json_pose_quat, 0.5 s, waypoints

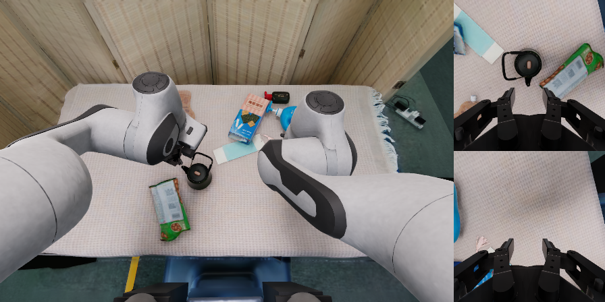R 422 -208 188, -1 0 -100, -92 40 1, 45. L 467 117 201, 0 0 -100, -90 43 0, 45. Camera 157 -29 870, 43 1 -90, -1 -100 -1
{"right": {"position": [0.422, -0.208, 0.188], "rotation": [0.003, 0.549, -0.836, -0.002], "gripper": 0.045}, "left": {"position": [0.467, 0.117, 0.201], "rotation": [0.000, 0.534, -0.846, -0.001], "gripper": 0.045}}

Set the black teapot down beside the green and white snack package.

{"done": true}
